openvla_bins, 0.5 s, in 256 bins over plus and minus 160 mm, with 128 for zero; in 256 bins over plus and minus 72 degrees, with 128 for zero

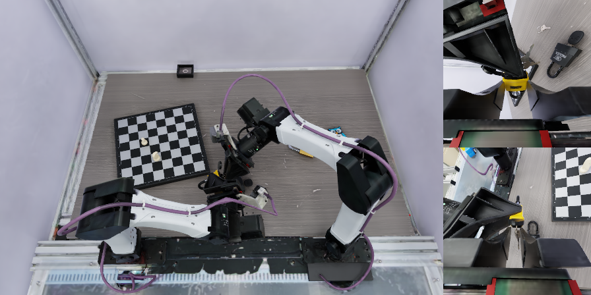R 14 80 870, -75 61 25, -25 -61 75, 22. L -14 99 871, 5 -69 73, 38 68 62, 44. Camera 953, -3 -49 -87

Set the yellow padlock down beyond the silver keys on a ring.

129 127 127 127 128 128 65 129 128 127 129 129 128 0
